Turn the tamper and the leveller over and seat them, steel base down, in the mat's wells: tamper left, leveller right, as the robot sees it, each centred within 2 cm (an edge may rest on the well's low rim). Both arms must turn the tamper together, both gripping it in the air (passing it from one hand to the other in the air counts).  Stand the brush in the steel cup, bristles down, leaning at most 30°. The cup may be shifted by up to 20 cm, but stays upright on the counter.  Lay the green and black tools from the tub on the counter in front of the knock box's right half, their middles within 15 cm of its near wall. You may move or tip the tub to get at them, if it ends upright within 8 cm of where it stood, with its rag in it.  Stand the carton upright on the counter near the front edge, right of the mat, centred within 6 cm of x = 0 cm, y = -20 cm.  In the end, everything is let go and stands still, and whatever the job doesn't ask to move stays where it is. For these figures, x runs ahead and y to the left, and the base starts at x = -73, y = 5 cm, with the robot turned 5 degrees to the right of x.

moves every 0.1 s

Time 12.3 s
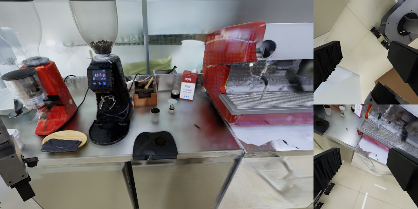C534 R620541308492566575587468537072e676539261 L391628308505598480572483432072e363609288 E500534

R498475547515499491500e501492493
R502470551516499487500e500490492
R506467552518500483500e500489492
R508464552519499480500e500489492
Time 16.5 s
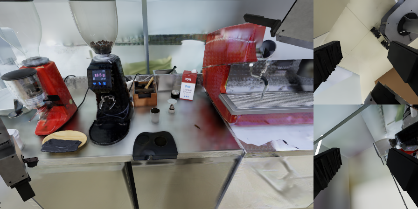C534 R561505364436493576464591478072e630478245 L391628308505598480572483432072e363609288 E500534

R460554492503492464500e447482507
R464560490502491465500e447486507
R469565487501489465500e445490508
R476571485499489465500e445494508
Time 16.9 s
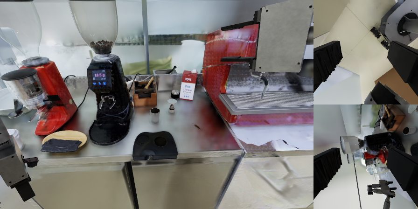C534 R546531359431528566519596479072e607473248 L391628308505598480572483432072e363609288 E500534

R483571484498489466500e447498507
R491568481498489468500e450502507
R498567480497489469500e452505506
R503562480496489471500e455507506
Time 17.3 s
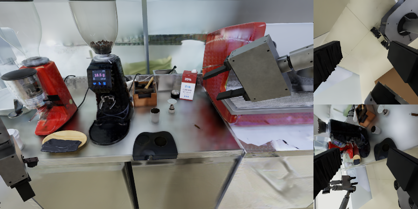C534 R542561350442562553565574483072e587473251 L391628308505598480572483432072e363609288 E500534

R508555481496490474500e460509505
R512549481497491476500e464510503
R513540484497492480500e470509502
R513532486497493483500e475509502
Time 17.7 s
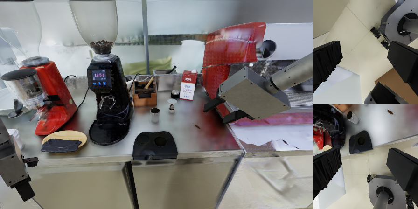C534 R547581343461581543587548490072e572477253 L391628308505598480572483432072e363609288 E500534

R512525489497494486500e480508501
R508518492498496490500e485506501
R505509496500498495500e492503499
R502503498e497501499
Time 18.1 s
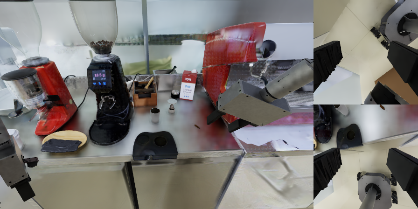C534 R550587340469587539593537493072e567479253 L391628308505598480572483432072e363609288 E500534

hold
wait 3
B505499504
B510499508
B514498511
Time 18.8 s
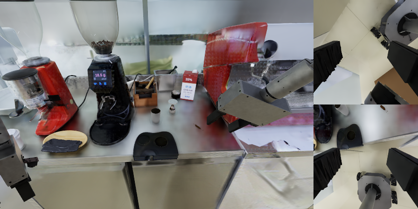C534 R550587340469587539593536494072e567479254 L391628309505598480572483433072e363609288 E500534

B517498513
B518498514
B519498514
B519498514
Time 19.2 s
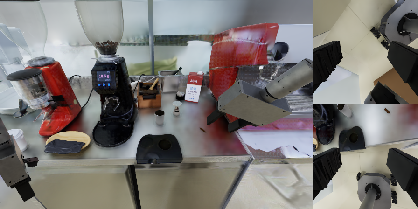C534 R550585348469587539593536494072e566477261 L391626316505598480572483432072e363607296 E500534

B519497515
B519497515
B518497515
B518497515
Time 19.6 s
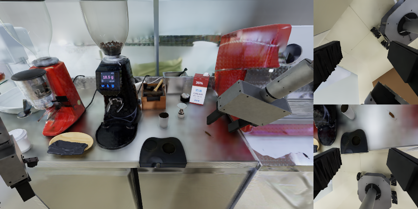C534 R552584344469587539593536493072e568476257 L393625313505598480571483432072e365606292 E500534

B518498514
B518498514
B519498514
B519498514
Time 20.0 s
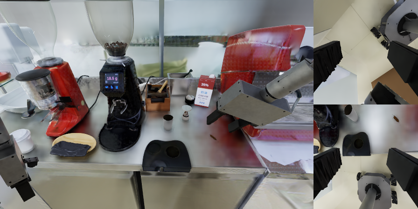C534 R550584346468587539593536494072e567477260 L391626314505598480572483433072e363607293 E500534

B519497515
B519497515
B518497515
B518498515
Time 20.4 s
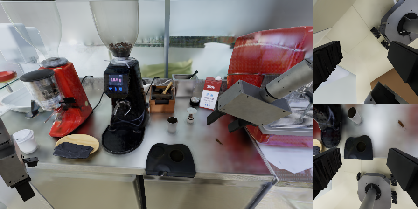C534 R550584345468587538593536495072e568477259 L392626311505598480573483434072e364607290 E500534

B518498514
B518498514
B519498514
B519498515
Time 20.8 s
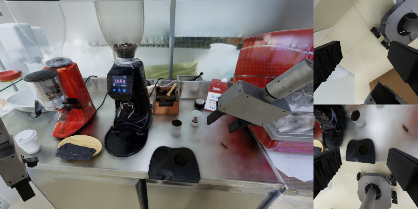C534 R548581343468587539593536494072e565473256 L389622310505598480572483433072e361603289 E500534

B519498515
B519498515
B519498515
B519499514
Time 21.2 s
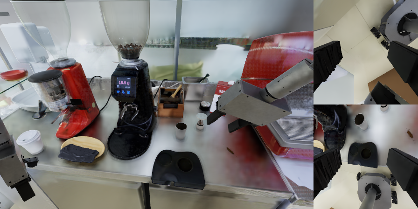C534 R552584345468587539593536495072e570476258 L394625311505598480572483433072e366606290 E500534

B518499514
B518499514
B518499515
B519499515
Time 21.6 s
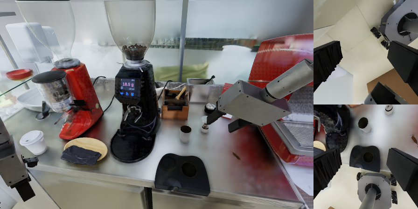C534 R550583344469587539593536494072e567476258 L392625313505598480572483433072e364606292 E500534

B519499515
B519499515
B519498514
B519498514
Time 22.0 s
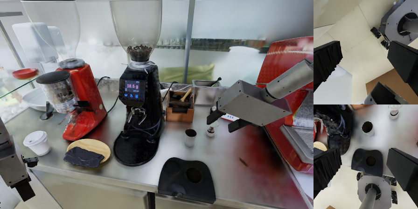C534 R547581340469587539593536494072e564473253 L388622309505598480572483432072e360603288 E500534

B519498514
B518499515
B518499515
B518499515
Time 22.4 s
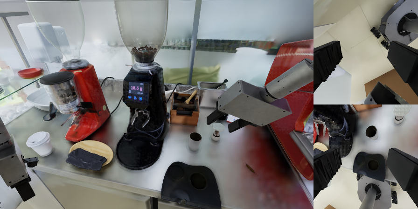C534 R550584345469587539593536494072e567476258 L391626314505598480572483433072e363606293 E500534

B519499515
B519499514
B519499514
B519499514
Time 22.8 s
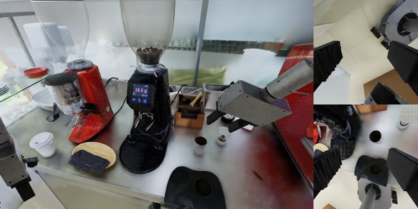C534 R550582345469587539593536494072e567475258 L391624313505598480572483433072e363605292 E500534

B519498515
B519498515
B519498515
B518499515
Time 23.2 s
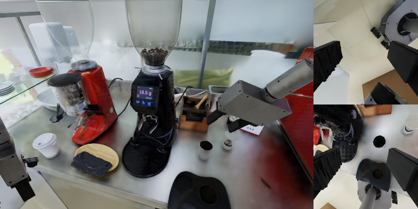C534 R549584345468587539593536494072e567477258 L391626312505598480572483433072e363607291 E500534

B518499514
B518499514
B519499514
B519499515
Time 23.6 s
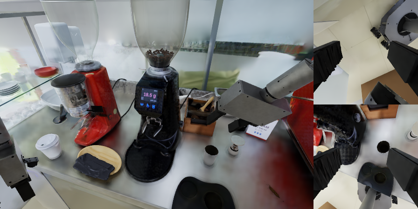C534 R550586343469587539593536494072e567478256 L391627311505598480572483432072e363608290 E500534

B519499515
B519498515
B519498515
B519498515
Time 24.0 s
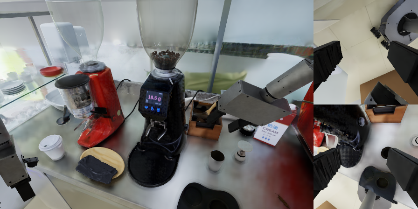C534 R552581344469587539593536494072e569473257 L394622313505598480572483432072e365603292 E500534

B514499510
B509500506
hold
hold
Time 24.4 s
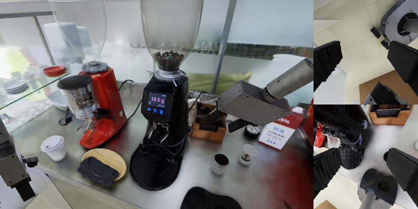C535 R551583345468587539593536494072e569476259 L393625312505598480572483433072e365606291 E499535

hold
hold
E350569
E350569
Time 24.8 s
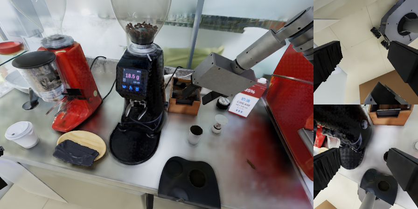C542 R535583350463587534593536508072e565475267 L384624295508598481581483444072e359605270 E489543

E395525
E466501
hold
hold
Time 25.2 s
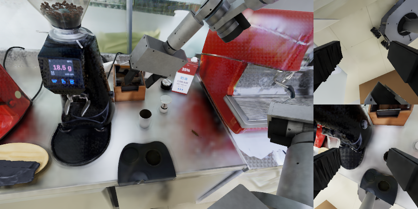C545 R494580353454587519584536539072e550473286 L370622249514598484595483475072e355603217 E470548

hold
R502504503499501498500e495502503
R508514513497503496500e486506513
R519527524495506492500e476512525
R529538532494507488500e468519534
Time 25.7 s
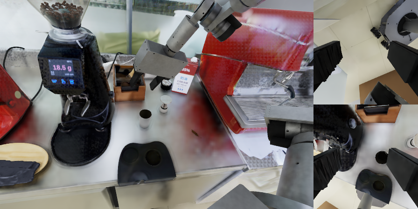C545 R500589360463591517590530532072e543477293 L370622249514598484595483475072e355603217 E470548

R539547538494508485500e464527541
R547549537494509483500e464533543
R552547533494508483500e467537540
R551541527495507484500e473536535
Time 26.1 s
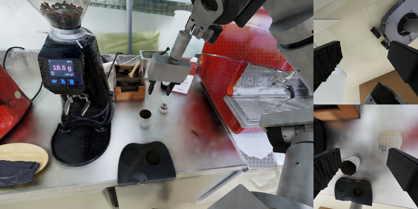C545 R520608375488599512598510519072e529490309 L370622249514598484595483475072e355603217 E470548

R543532520497506486500e481530526
R528520511498503491500e489520516
R511507504499501496500e496508506
R502501501
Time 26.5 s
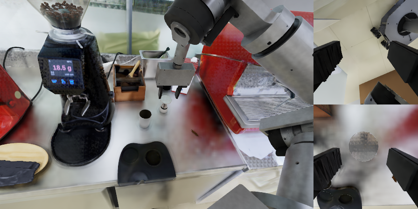C545 R529615379499600509599499515072e524497315 L370622249514598484595483475072e355603217 E470548

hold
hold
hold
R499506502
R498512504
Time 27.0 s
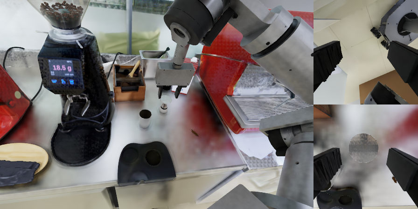C545 R529616380500600510599499515072e524498316 L370622249514598484595483475072e355603217 E470548

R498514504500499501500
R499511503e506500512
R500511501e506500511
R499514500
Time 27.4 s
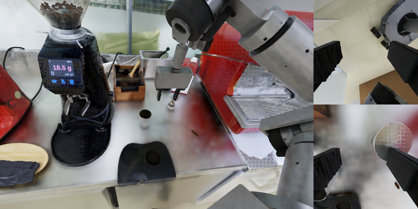C545 R529621382499599510599500516072e525499320 L370622249514598484595483475072e355603217 E470548

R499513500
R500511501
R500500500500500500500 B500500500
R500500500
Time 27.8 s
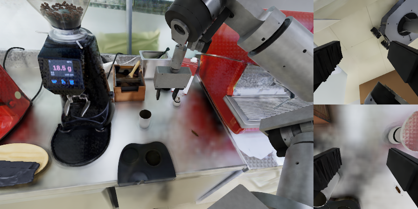C545 R528622384498599513599500516072e525500321 L370622249514598485595483475072e355603217 E470548

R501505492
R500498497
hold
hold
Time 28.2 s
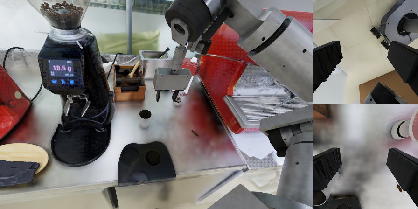C545 R528623382498599510599501516072e526499321 L370622249514598485595483475072e355603217 E470548

hold
R500487499
R501473497
R500481500
R499495501
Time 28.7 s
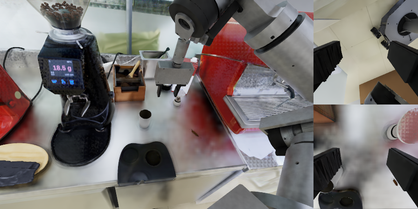C545 R528615382497599511599501516072e526497319 L370622249514598485595483475072e355603217 E470548

hold
hold
R518500516499510500500e502505515
R555497544498530500500e509515540
R566496548499533499500e511518544
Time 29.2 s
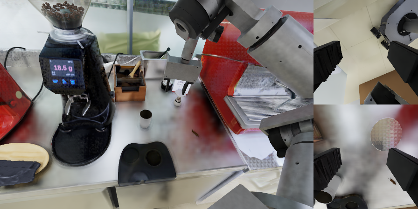C545 R542614392500600509599501489072e528499326 L370622249514598485595483475072e355603217 E470548

R536499524500516498500e506510521
R509501504500503499500
R500500500
hold
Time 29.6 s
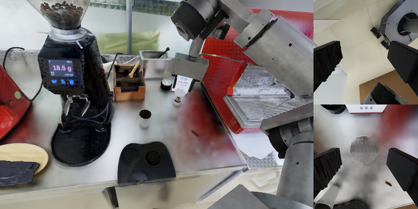C545 R548614396502600509598500480072e529502331 L370622249514598485595483475072e355603217 E470548

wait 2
R500507500
R500513500
R499514500
R499514500
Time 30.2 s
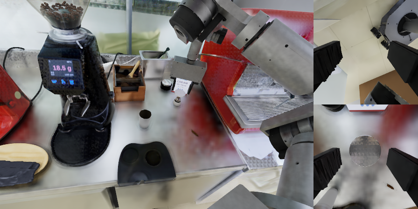C545 R547618396502600510598500481072e529503332 L370622249514598485595483475072e355603217 E470548

R500509500
R500509500
R500513501
R500514500
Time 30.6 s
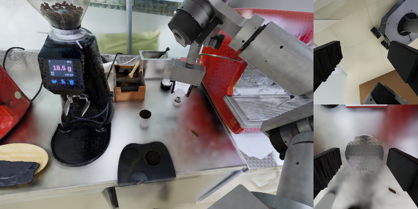C545 R548623396502600509598499480072e529506334 L370622249514598485595483475072e355603217 E470548

R500512500
R501507500
R501502500
R500500500500500500460
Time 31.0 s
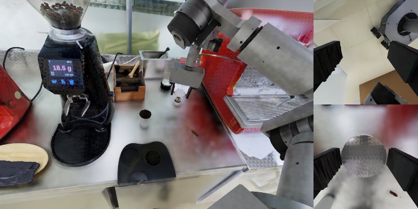C545 R548625397502600509598500480064e529507335 L370622249514598485595483475072e355603217 E470548

R499500500500500500460
R500501500500500500460
R500501500500500500460
R500500500500500500460
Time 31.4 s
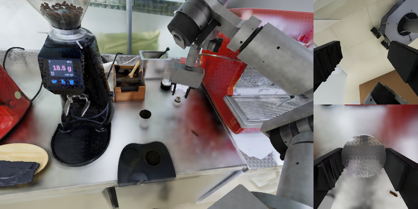C545 R548625397502600509598500480057e529507335 L370622249514598485595483475072e355603217 E470548

R500488500
R499476500
R496477498494496504490
R494481496488491508490
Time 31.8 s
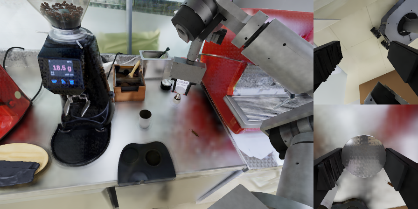C545 R546618394498600501599503485057e532504336 L370622249514598484595483475072e355603217 E470548

R495484496487491508490
R497485496488492508490
R495486495487490508490
R494485495487490508490
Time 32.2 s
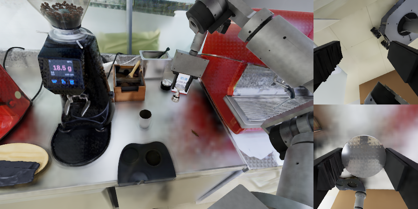C545 R543611391487597480599513499057e541504345 L370622249514598484595483475072e355603217 E470548

R498492499494495504490
R501499502
hold
hold
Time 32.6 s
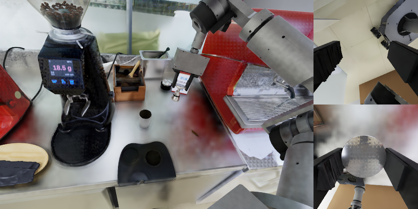C545 R543610391485596476599515500057e544505348 L370622249514598484595483475072e355603217 E470548

hold
R496500494497499502490e503501502
R488500475491493507490e507501505
R479497451484486515490e513501509
R470488434478482522490e518503512
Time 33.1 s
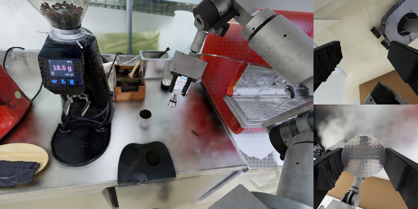C545 R536609376476587456594532511057e548505351 L370622249514598484595483475072e355603217 E470548

R466473424473478529490e523504515
R468456424473476536490e525506515
R474439431474477541490e526506514
R485428443476479543490e526506513
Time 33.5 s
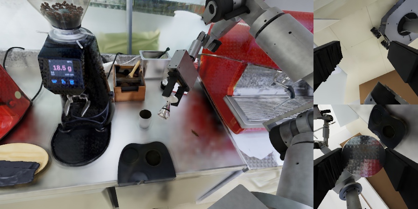C545 R524587344462541417554582516057e558507357 L370622249514598484595483475072e355603217 E470548

R496422455478481544490e526506512
R506425469480484542490e524507510
R512435481484488537490e520507508
R512454491489492527490e514504505
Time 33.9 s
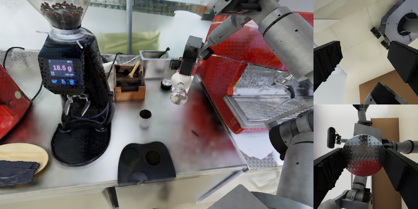C545 R527557331472496404497600497057e567510360 L370622249514598484595483475072e355603217 E470548

R509474496493495515490e508503503
R503492499498499505490e503501501
hold
hold
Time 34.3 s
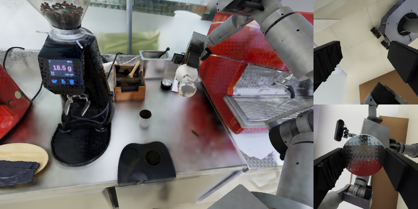C545 R528553331475491404488599494057e569510361 L370622249514598484595483475072e356603217 E470548

hold
hold
L511501508502504498500e504501505
L541502528506513492500e515504521
L579498548512524486500e531506539
